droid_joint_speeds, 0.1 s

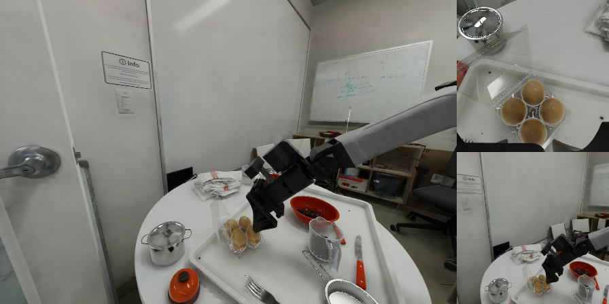R joints 18 147 113 -13 1 -1, 580 186 97, 65 20 -74, 31 -95 2, 57. Camera 411 535 400, 62 -74 -25, -76 -64 2

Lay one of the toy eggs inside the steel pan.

[0.00, 0.11, 0.10, 0.02, 0.00, 0.00, 0.23]
